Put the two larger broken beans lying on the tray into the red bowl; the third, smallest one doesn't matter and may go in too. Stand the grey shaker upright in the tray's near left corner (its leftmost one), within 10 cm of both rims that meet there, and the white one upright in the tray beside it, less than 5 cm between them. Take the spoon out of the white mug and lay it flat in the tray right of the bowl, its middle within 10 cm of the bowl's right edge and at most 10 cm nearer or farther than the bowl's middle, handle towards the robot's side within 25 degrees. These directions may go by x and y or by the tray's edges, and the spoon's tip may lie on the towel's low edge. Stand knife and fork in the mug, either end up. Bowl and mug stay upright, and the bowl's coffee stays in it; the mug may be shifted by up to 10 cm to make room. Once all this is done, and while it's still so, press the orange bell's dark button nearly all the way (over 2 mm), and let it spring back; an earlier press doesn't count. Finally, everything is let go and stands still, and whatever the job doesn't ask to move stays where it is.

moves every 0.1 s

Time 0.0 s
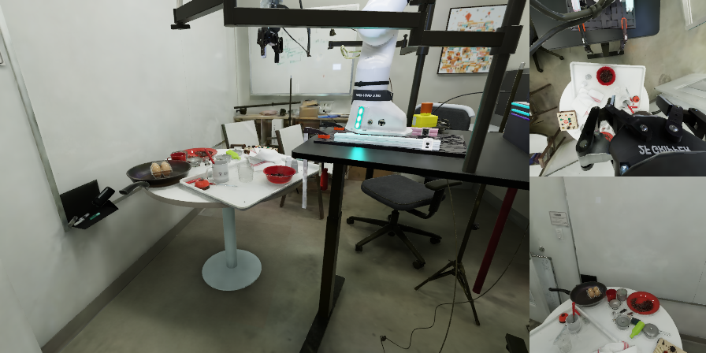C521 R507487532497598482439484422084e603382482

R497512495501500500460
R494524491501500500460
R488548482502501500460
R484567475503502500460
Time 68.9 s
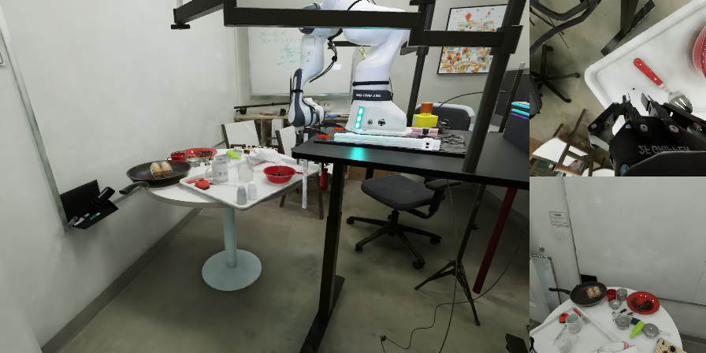C521 R551612584500600500406500467028e563445558

hold
hold
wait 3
R499506498
R499511495
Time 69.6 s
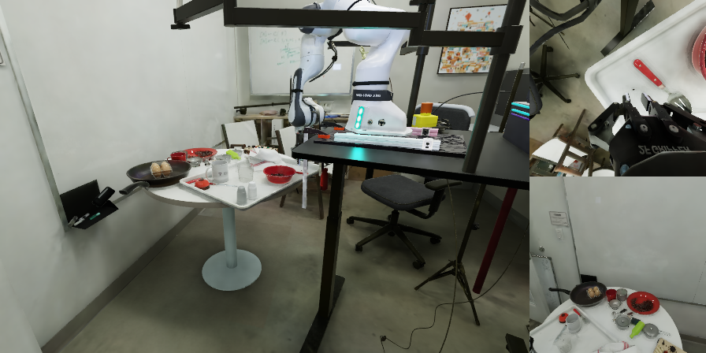C521 R551612584500600500406500467028e563445558

R499510495
R499515496
R499518498
R499518499
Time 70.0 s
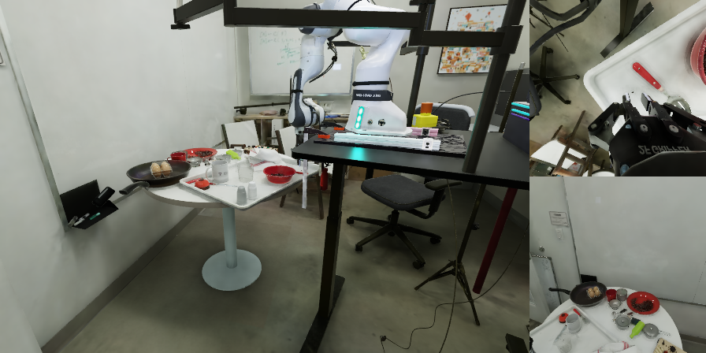C521 R551613582501600499406500467028e562446558

R499520501
R498521504
R497519505
R497518505
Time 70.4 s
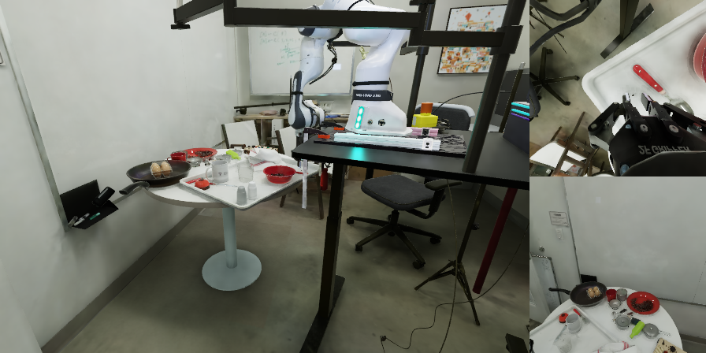C521 R552615581501600498406500467028e562448559

R497517505
R497516505
R497516505
R497516505
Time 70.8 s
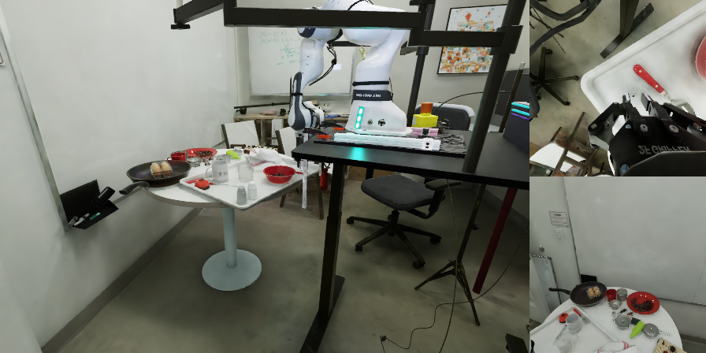C521 R552617581501600498406500467028e562449559

R498516505
R498515505
R498514505
R498513505
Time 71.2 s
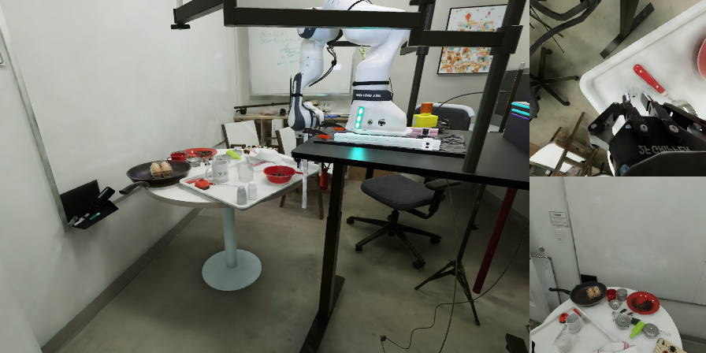C521 R552618581501600498406500467028e562450559

R498512505
R498511504
R499508502
R499505502
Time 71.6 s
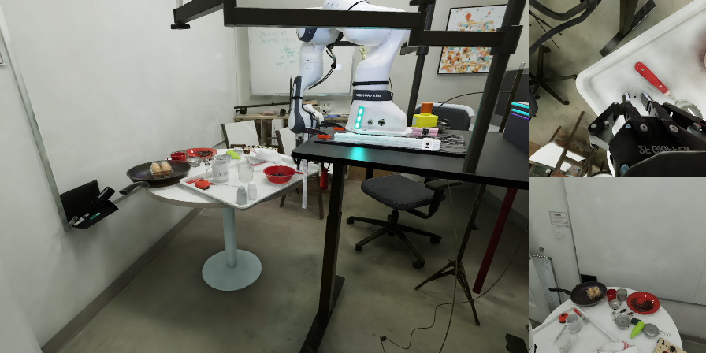C521 R551620582500600499406500467028e562453559

hold
hold
hold
R501498499
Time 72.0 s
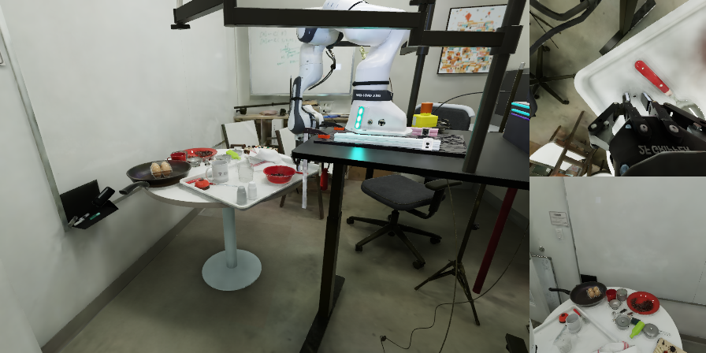C521 R551621583500600500406500467028e562454559

R501498499
R501498499
R502498499
R502498499
R502498499
R502498499
R501498499
R501498499
R501498499
R501498499
R501498498
R501498499
R501498499
R501498499
hold
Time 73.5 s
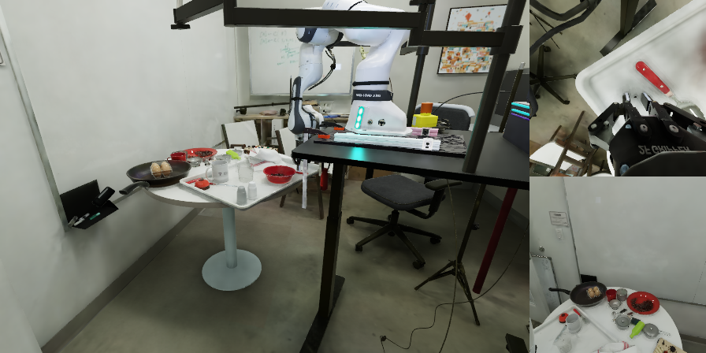C521 R551621583501600500406501467028e561454559

hold
R498498500
R498499500
hold
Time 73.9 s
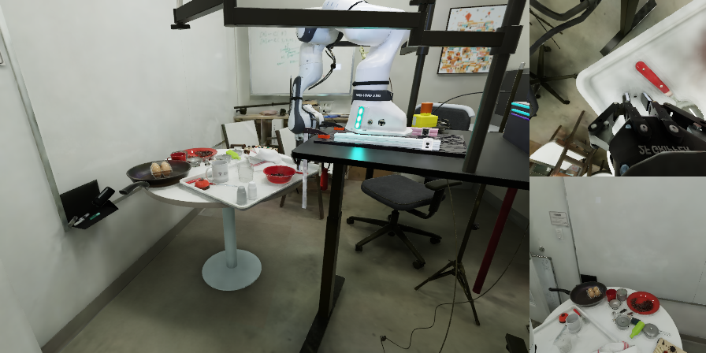C521 R551620583501600500406501467028e561453559

hold
hold
R499500499500500501472
R499500500500500501472
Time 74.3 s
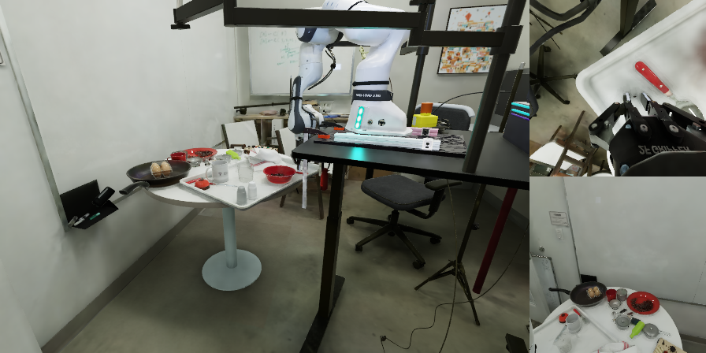C521 R551620582501600500406501467021e561453559

R499500500500500501474
R499500500500500501484
R499500500500500501493
hold
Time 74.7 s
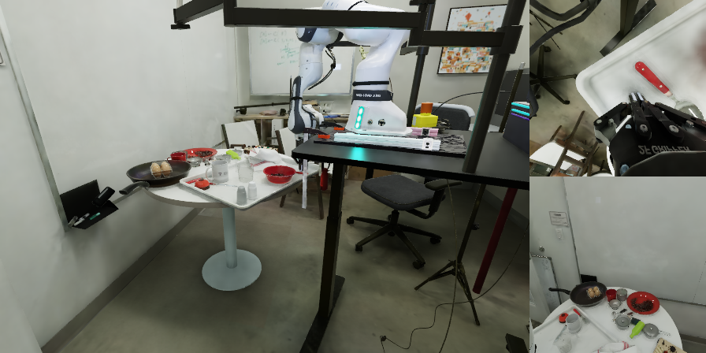C521 R551620582501600500406501467002e561453559

hold
hold
hold
hold
hold
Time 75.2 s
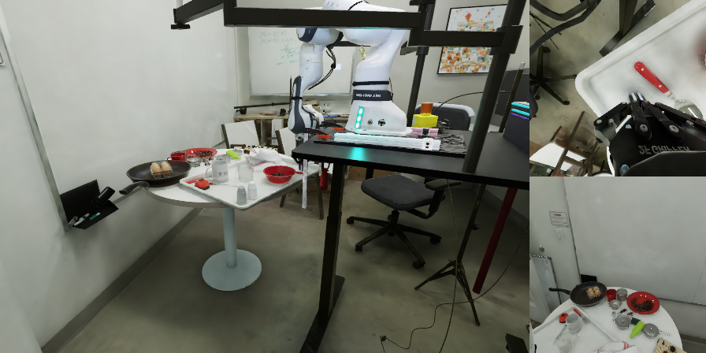C521 R551620582500600500405500467002e562453559

hold
hold
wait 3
R498488497
R495475494
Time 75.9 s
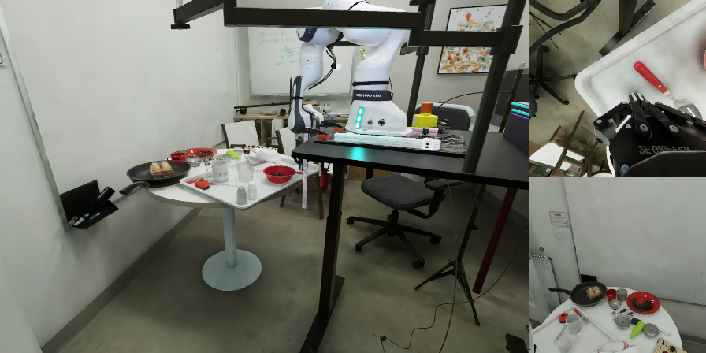C521 R551620582500600500406500467002e562452559

R482458478500501500498
R470444464
R459437449500503498498
R453435440500504498498
